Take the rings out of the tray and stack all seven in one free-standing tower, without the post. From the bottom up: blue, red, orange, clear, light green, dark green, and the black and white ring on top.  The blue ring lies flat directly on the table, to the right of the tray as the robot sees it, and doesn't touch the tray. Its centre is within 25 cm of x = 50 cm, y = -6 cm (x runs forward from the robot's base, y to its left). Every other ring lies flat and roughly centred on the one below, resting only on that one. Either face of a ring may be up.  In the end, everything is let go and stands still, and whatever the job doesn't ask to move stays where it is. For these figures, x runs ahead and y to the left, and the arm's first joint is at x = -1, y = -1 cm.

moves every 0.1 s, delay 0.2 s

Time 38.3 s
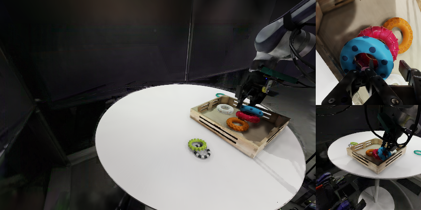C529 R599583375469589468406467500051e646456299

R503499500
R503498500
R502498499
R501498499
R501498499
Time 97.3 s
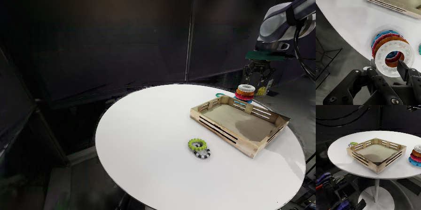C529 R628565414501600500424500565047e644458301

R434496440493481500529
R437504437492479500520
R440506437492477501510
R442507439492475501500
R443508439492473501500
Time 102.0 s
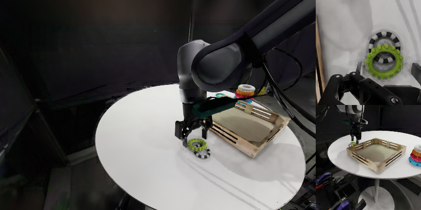C529 R532594332511596474410499457088e614467297

R504504500
R503503500
R503503500
R504503500
R503502500
R503501501
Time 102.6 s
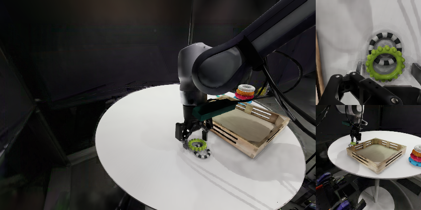C529 R533596332511596474410498457088e614467297

R502500502
R502499502
R501499501
hold
hold
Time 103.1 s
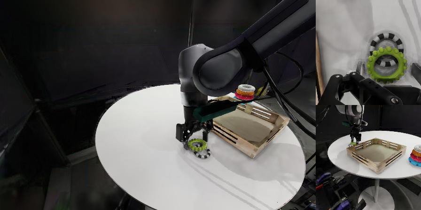C529 R533596332511596474410499457088e614467297

hold
R501498501
R501498501
R501498501
hold
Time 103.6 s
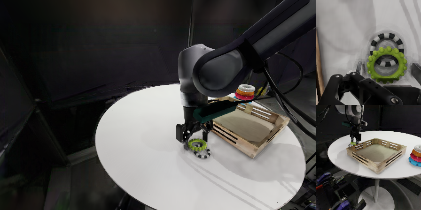C529 R533596332511596475410499456088e614467296

hold
hold
hold
hold
R501500499501500500460
R500500499501500500460
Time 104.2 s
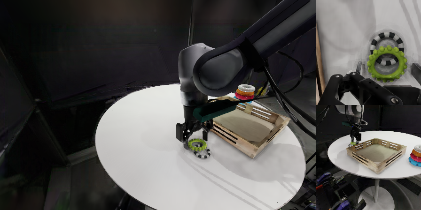C529 R533596332511596475410499457088e614467296

R500500499500500500460
R499500499500500500460
R499500500500500500460
R499500500500500500460
R499500500500500500460
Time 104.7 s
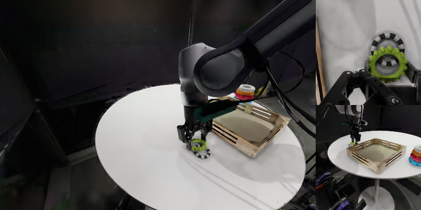C529 R534596332512596476410500457066e614467296

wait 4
R500492500
R500483500
R503465504
R508449506500500500490
R525443519500500500490
R540442532500500501490
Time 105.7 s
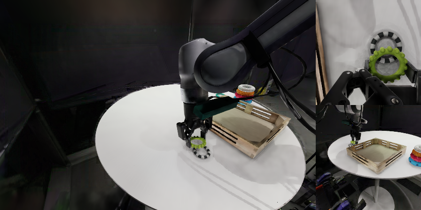C529 R533592333511597477410500457066e616465295

R555452544500500501490
R564462549500499501490
R568472549500498502490
R567477547500497502490
R565481546501497502490
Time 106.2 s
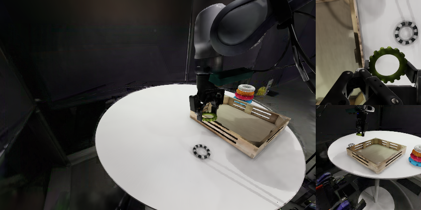C529 R547573349509598482409501459066e626457290

R564482547501497502490
R563484548502496502490
R563486550503496502490
R562489552503496503490
R561491554504496503490
